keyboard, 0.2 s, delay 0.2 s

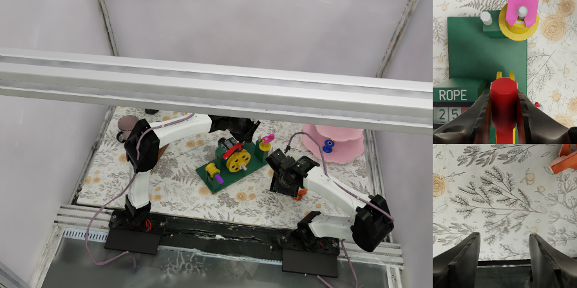R 225 1154 702, 4 88 48, 97 9 -24, 40. L 114 1067 877, 59 71 39, 55 0 -84, 18. Camera 1262, 0 78 62, 100 0 0

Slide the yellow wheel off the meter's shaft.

R> a10 w4 i4 q5 l3 z6 L> x18
